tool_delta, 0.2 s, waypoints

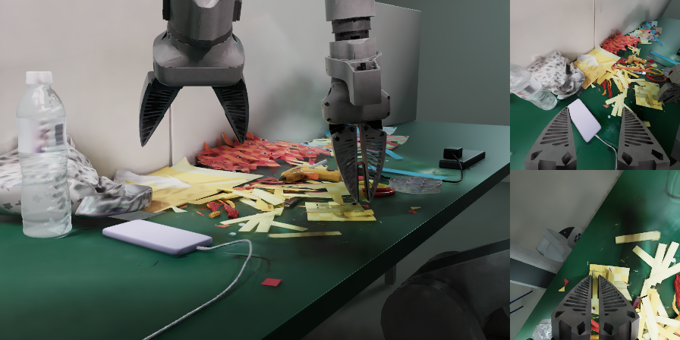R 169 199 890, 10 99 3, -99 10 -2, 13. L -83 92 762, -12 76 63, 98 0 19, 119. Camera 239, 0 18 98, 100 0 0

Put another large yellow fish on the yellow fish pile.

R501500511500500500487 L500500500500500500500
